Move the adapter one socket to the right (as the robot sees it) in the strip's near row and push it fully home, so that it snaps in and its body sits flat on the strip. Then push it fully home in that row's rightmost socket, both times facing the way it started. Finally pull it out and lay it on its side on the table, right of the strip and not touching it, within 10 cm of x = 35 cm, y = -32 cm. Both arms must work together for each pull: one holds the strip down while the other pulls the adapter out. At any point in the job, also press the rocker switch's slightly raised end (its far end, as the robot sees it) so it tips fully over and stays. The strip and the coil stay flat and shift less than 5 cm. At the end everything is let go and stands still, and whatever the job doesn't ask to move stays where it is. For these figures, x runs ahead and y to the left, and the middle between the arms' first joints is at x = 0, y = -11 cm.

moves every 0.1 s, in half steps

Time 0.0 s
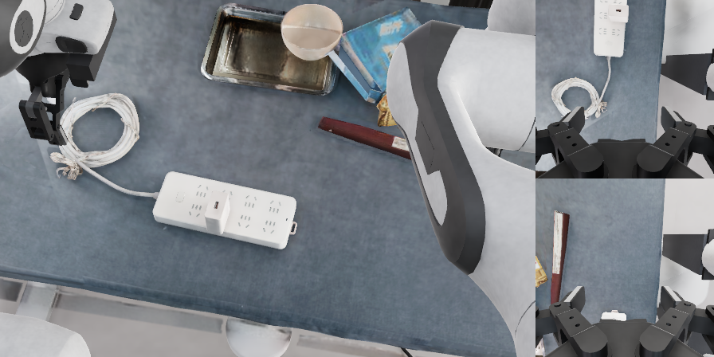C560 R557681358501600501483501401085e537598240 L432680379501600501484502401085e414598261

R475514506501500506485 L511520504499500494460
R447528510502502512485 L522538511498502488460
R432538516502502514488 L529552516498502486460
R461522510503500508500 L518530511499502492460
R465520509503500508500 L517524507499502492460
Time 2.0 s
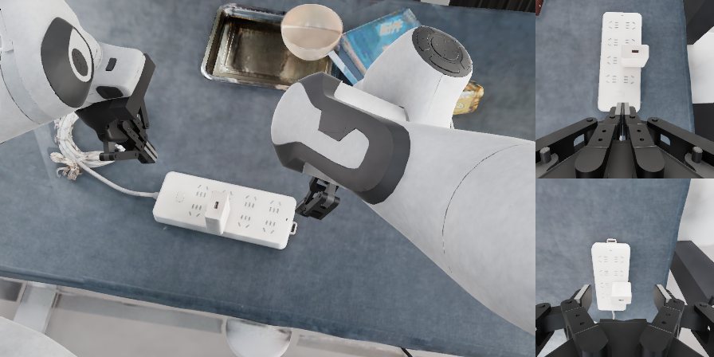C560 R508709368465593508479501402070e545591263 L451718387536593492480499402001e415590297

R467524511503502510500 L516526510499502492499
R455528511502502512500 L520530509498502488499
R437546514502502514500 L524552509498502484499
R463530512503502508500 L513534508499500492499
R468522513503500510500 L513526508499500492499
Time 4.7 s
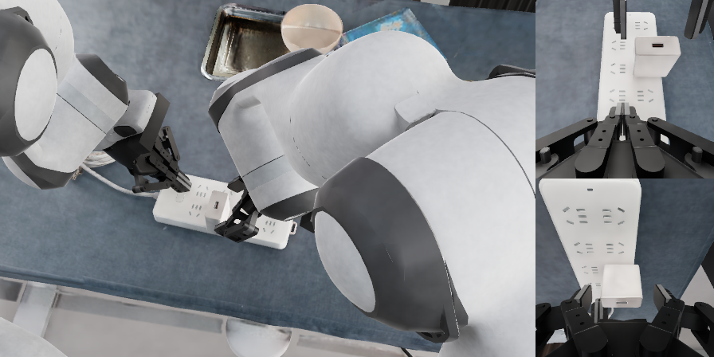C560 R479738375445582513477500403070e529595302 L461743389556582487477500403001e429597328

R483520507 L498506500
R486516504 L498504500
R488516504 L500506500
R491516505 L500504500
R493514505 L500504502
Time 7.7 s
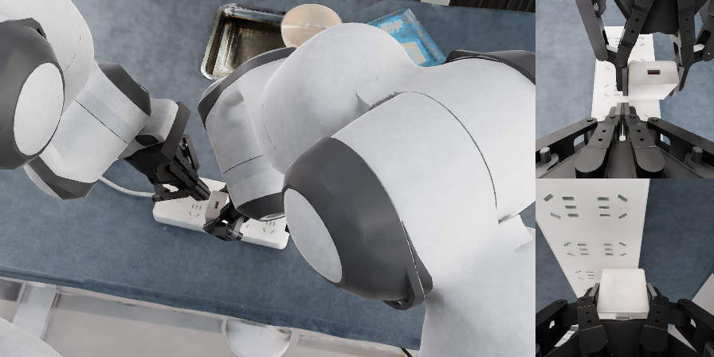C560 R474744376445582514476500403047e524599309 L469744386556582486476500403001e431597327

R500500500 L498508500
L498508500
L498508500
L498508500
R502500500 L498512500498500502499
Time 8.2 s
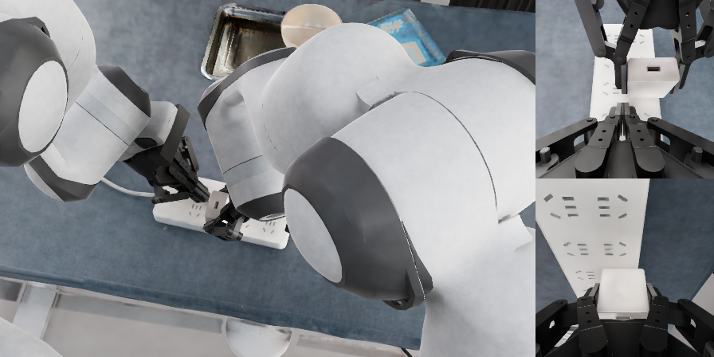C560 R474744376445582514476500403047e524599309 L469745385556582486476500403001e431597328

R502498498504500499490 L496518499
R502496498506500499490 L496518499
R502494498508502497490 L496520499
R502492498508502497490 L496520499
R502492498508500497490 L496520499
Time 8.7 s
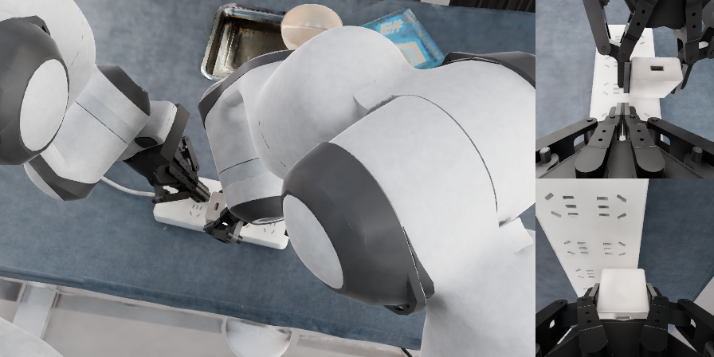C560 R474743376446582518476505403047e524599308 L469745385557581486476500403001e431597328

R502490500506500499490 L494520499
R502488500506500499490 L494520499
R500486500 L494520499501500506499
R500500500500500500490 L500500500500500500499
R500500500 L500500500
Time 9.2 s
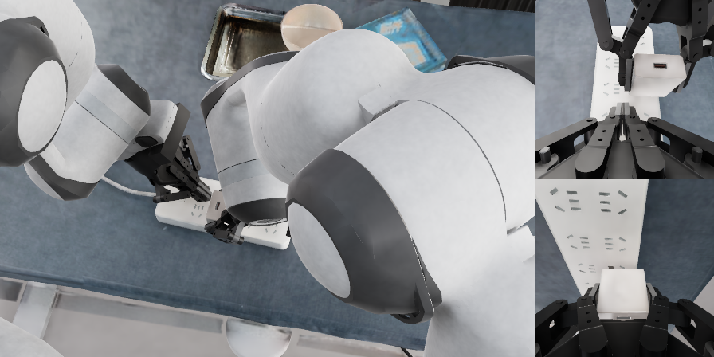C560 R475742376446582520476508403047e524598306 L470744385557581486476500403001e431597328

R498512500 L498504500
R498508502 L500506500
R498508502e495504507
R498506500
R498506500
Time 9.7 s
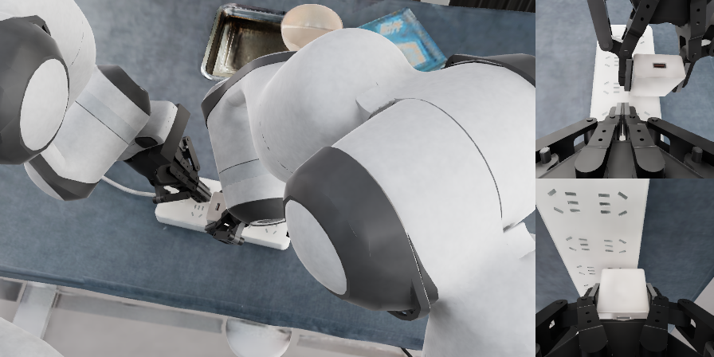C560 R475743376446582520476508403047e524598307 L469745385557581485476500403001e431597328

R498506500
R498506500 L498504500501500504499
R498506500 L498506500501500506499
R500500500502502500490 L498508498501500506499
R504492499 L498508498
R504488501498500500490 L498508498
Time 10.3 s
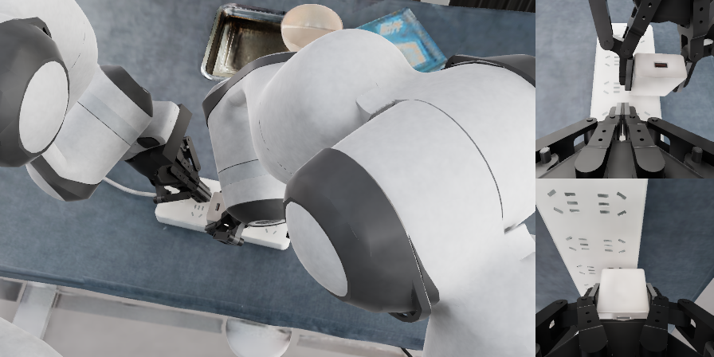C560 R475742375446582520476508403047e524598306 L470745385556582486476500403001e432597328

R502486502494500501490 L498508498
R501484504492500501490 L496508499
R498482502492500501490 L496508499
R498482502492500503490 L496508499
R498482502494500503490 L496508499
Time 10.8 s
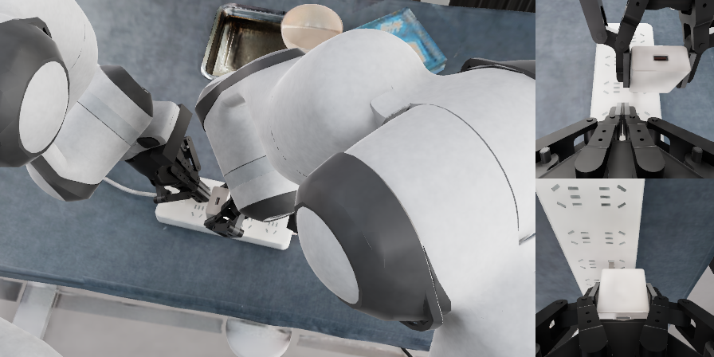C560 R475739376445582515476501403047e526597304 L470745385556582486476500403001e432597328

R500482502 L498506498
R500480502 L498504498
R514488496 L498504500
R525496492 L498502500
R525498494
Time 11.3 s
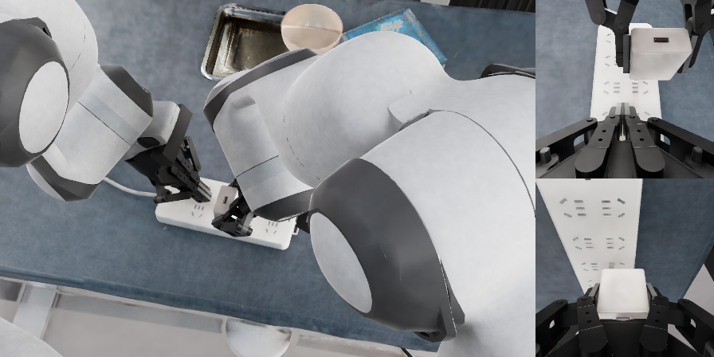C560 R479737375445582514475500403047e528595302 L470745385556582486476500403001e432597328

R516498498
R512500498
R514502496
R514500500
R510498498
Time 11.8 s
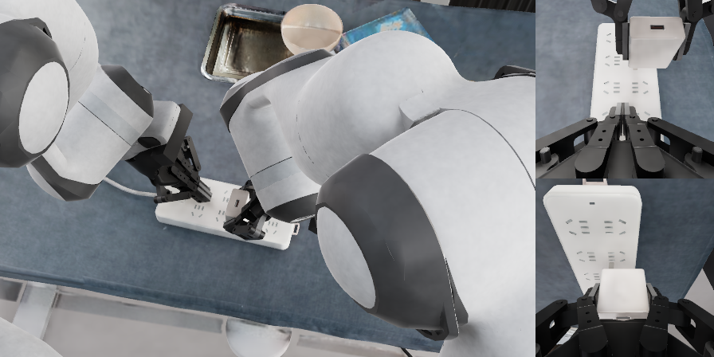C560 R483738374445582514476500403047e529595302 L470745385556582486476500403001e432597328

R508500499
R508502499
R506500501
hold
R496496503
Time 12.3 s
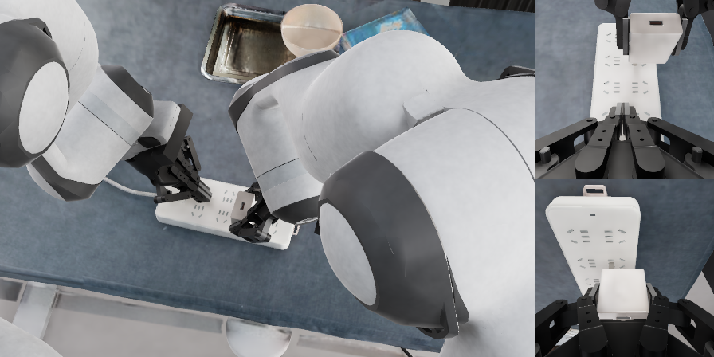C560 R485739374445582514476500403047e530595302 L470745385556582486476500403001e432597328

R496496503
R496496503
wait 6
R506500499 L500496500
R510500497498500500490 L502490500
R508500497 L521488495
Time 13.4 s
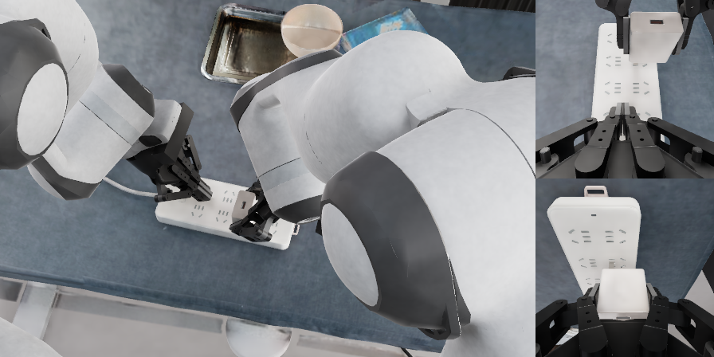C560 R485739374445582514475500403047e530595302 L470744386555582486476500403001e432597327

L537488488
L538494486
R500504500 L527500492
R500506500 L519502493
R500506500 L517504493
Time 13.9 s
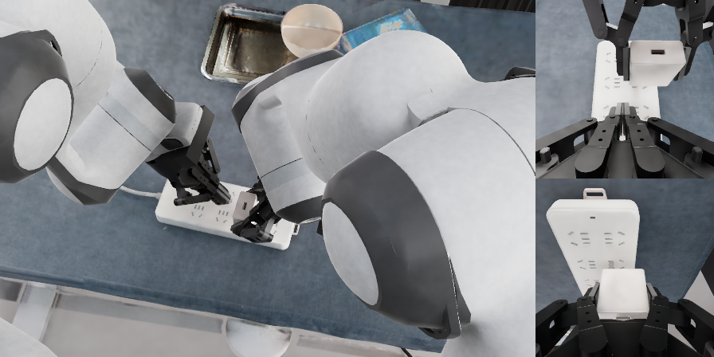C560 R485739373445582514476500403047e530595302 L478743383555582486476499403001e433597326

R500506502 L517504495
R498504502 L510502498
R500508502 L504500501
R500512502
R500516502
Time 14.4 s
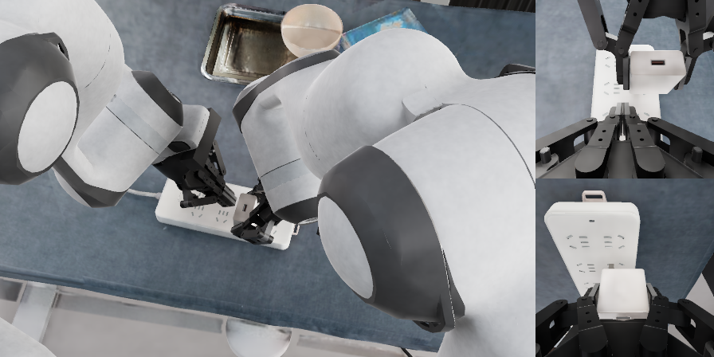C560 R485741373445582514476500403047e530595303 L480744383555582486476499403001e434597326

R498516502
R500510500
hold
hold
hold
R502508498 L500502500
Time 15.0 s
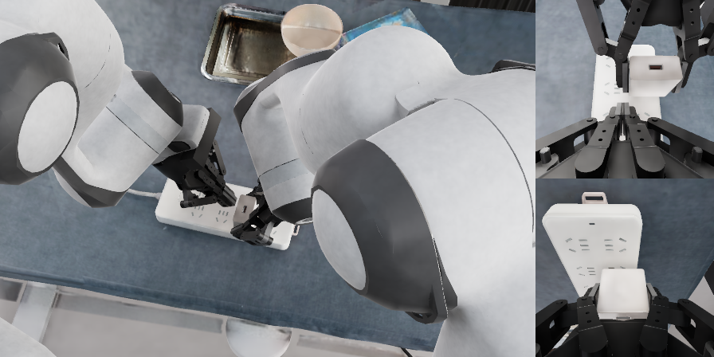C560 R485742374444582514476500403047e529596305 L480744383555582486476499403001e434597326

R502514498498500498490 L500506500
R502516498 L500506500
R504520497 L500504500
R503524495495500497490 L500502500
R503524495
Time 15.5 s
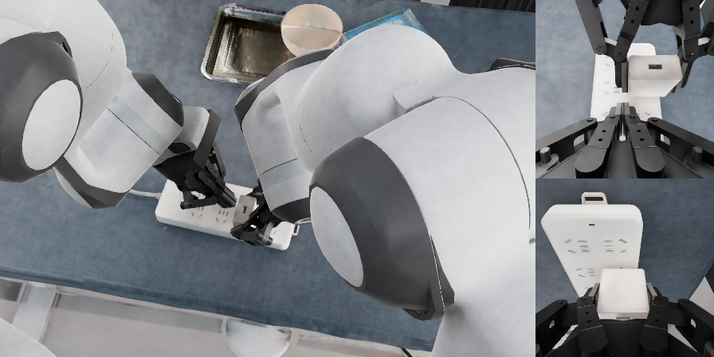C560 R485743374445582513475499403047e529596306 L480745383555582486476499403001e435597327

R505522495
R500500500500500500490 L500500500
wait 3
L500504498
R500500502502500500490 L498508498
L498512498
L497518496
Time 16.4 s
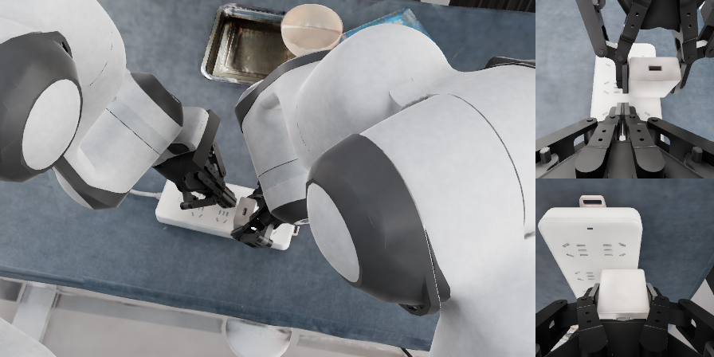C560 R485744373445582513475499403047e528597306 L480745383556582486476500403001e435597327

R500498500504500499490 L497518496498502502499
R500496500 L497520496
R502494500506502499490 L497520496
R502494500508500499490 L497520496
R502492498508500499490 L497520496
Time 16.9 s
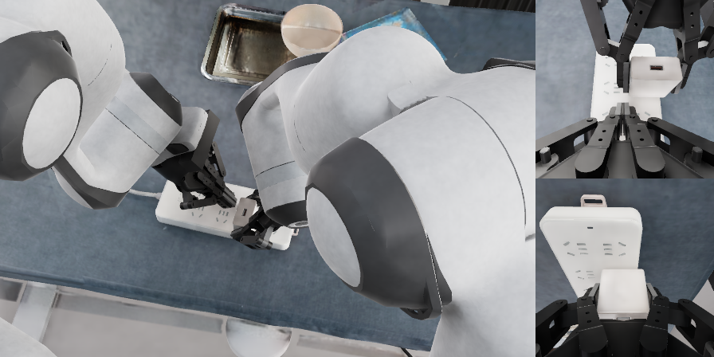C560 R485744373445582517475503403047e528597306 L480745383556582486476500403001e435598327

R502490498508500499490 L497520496
R502488498508500499490 L495520497
R502486498508500499490 L495520497
R500500500500500500490 L500500500500500500499
R500500500 L500500500
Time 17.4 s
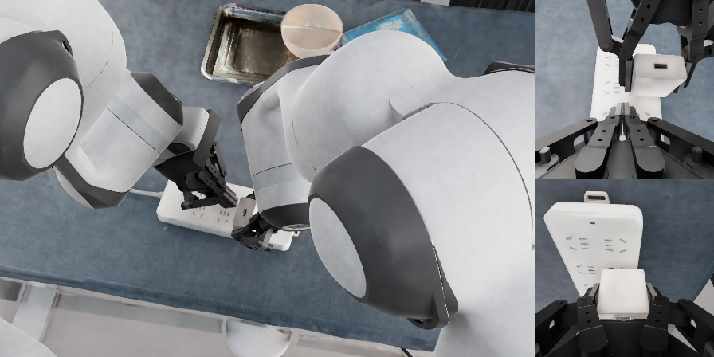C560 R485743373446582520475507403047e528596304 L480745383556581486476500403001e435598327

R502504498
R502504498
R502504498
R502504498 L500500498500502502499
R502504498 L500502498
R504498497502500500490 L498504498498502502499
R505494495 L498506498
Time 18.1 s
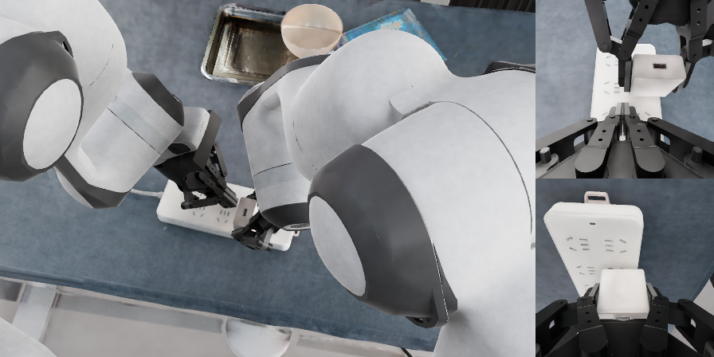C560 R486743373446582520475507403047e528596304 L480745383556582486475500403001e435598327

R506488497500502500490 L498506498
R502486500496502501490 L498506498
R502484502492500501490 L498506498
R500482502490500502490 L498506498
R500480502492500503490 L498506498
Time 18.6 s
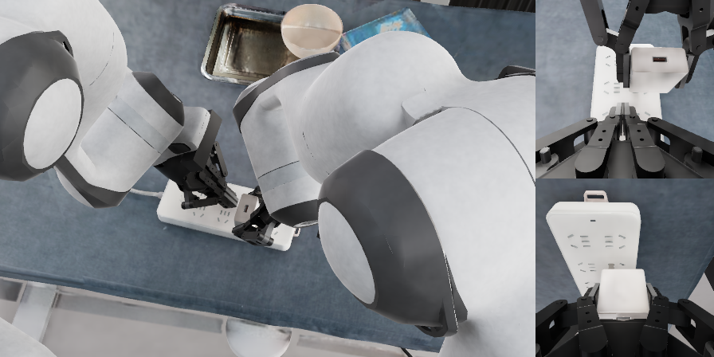C560 R486740373446582516474501403047e530595302 L480745383556582485475500403001e435598327

R498480500 L498506498
R502482498 L498504498
R505482495498498500490 L498502498
R519488493 L498502500
R529494492 L498500500
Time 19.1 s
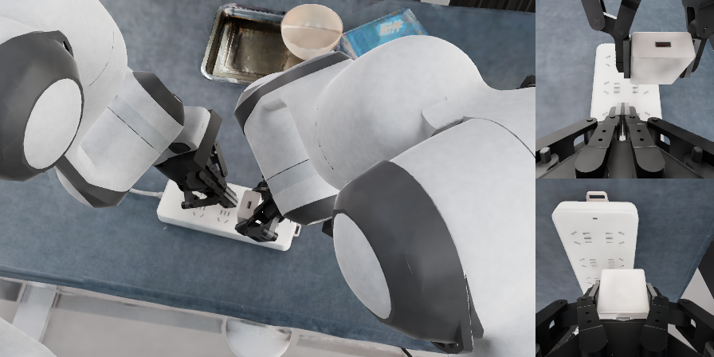C560 R488737372445583514475499403047e532594299 L480745383556582485475500403001e435598327

R525498494
R516498496
R512498496
R516500496
R516500496
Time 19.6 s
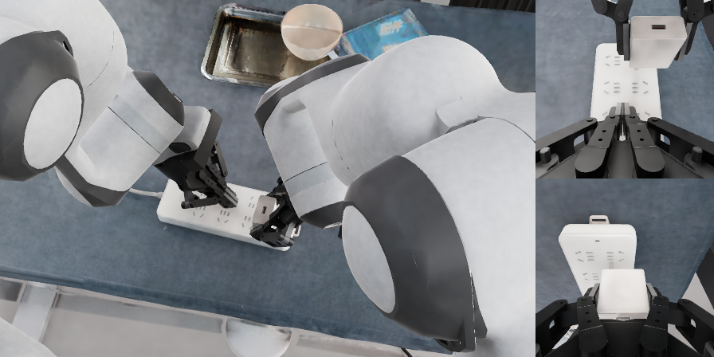C560 R493738371445583514475499403047e534593299 L480745383555582485475499403001e435598327

R510498498
R510500497
R510502497
R508500499
hold
